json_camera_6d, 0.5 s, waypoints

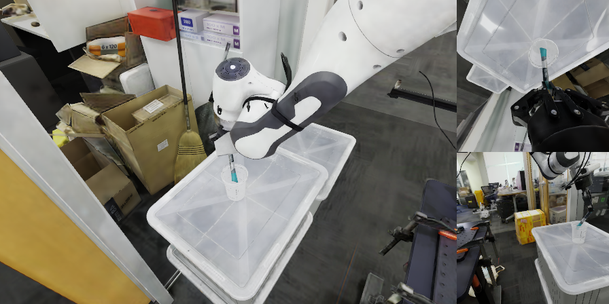R 4 -18 780, -1 44 90, -98 17 -10, 14. Camera 729, -5 -72 -70
{"arm": {"position": [0.004, -0.018, 0.780], "rotation": [0.201, 0.880, -0.430, -0.979, 0.175, -0.101], "gripper": 0.014}}

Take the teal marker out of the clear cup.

{"arm": {"position": [0.035, -0.036, 0.715], "rotation": [-0.071, 0.742, -0.667, -0.997, -0.025, 0.078], "gripper": 0.000}}
